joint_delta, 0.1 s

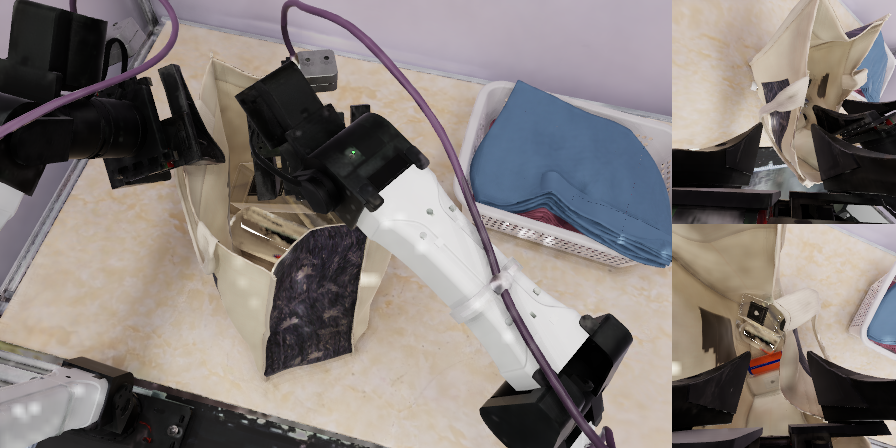R joints 58 123 132 -61 25 28, 329 102 236, 63 24 -73, 35 -94 -1, 87. L joints -3 69 82 -63 10 -30, 281 241 284, 62 -21 -76, 24 -87 44, 76. Camera -11 -4 801, 44 9 -89, 24 -97 2

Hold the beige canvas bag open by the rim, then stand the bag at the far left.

R493534534489522513500 L495506479524511497499
